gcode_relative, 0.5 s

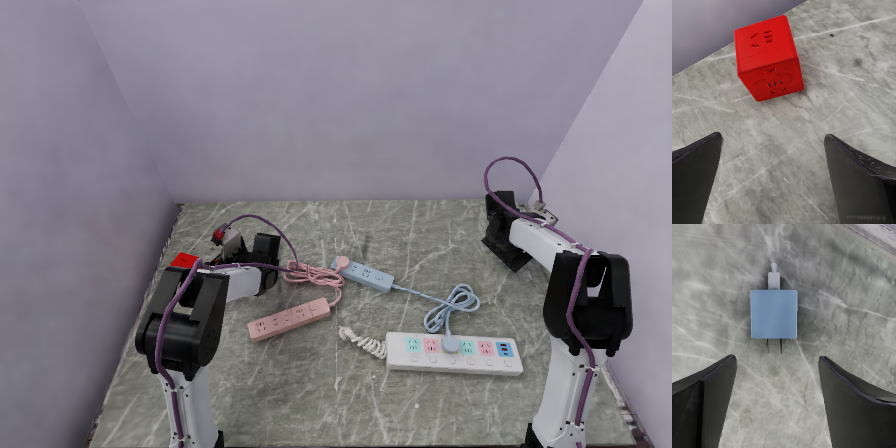R 480 -405 57, 32 -61 -72, -88 -47 1, 67. L 429 373 61, 41 87 -28, 86 -47 -19, 83. Camera -74 60 823, 66 0 -75, 0 -100 0

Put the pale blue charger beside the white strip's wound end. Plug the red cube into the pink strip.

T1 G91 G1 X0.0 Y0.0 Z0.0 A0.0 B0.0 C0.0 S67.7
T2 G91 G1 X3.9 Y12.3 Z-10.5 A0.7 B-1.9 C3.2 S83.1
